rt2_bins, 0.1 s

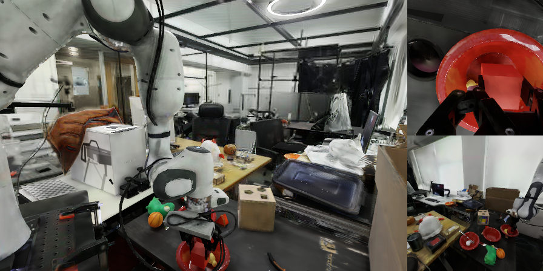R 464 -126 67, 1 0 -100, -52 85 0, 49. Camera 164 -563 564, 57 80 -21, 82 -58 1

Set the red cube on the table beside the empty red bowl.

0 128 133 132 128 128 128 230
